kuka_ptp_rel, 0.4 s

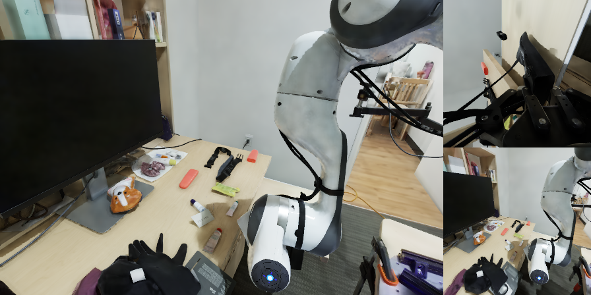R joints -19 52 18 -133 -119 104 88, 441 -167 -8, 34 -82 -47, -18 43 -88, 25. Camera 267 386 550, 48 -74 -46, -82 -57 5

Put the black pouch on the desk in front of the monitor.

PTP_REL {A1 -0.87, A2 -5.44, A3 0.96, A4 -2.91, A5 1.63, A6 1.79, A7 -1.69}
GRIP(0.5)
